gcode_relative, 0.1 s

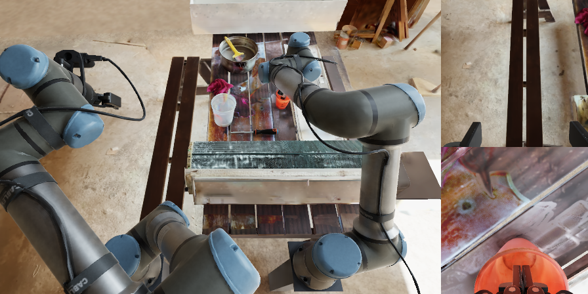R 729 -285 64, 0 0 -100, 79 -61 0, 4. L 378 364 416, 48 -1 -88, -1 -100 0, 87. Camera -122 24 997, 52 0 -85, -1 -100 0

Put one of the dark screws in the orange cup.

T1 G91 G1 X0.2 Y0.1 Z0.3 A-0.2 B0.0 C0.0 S19.1
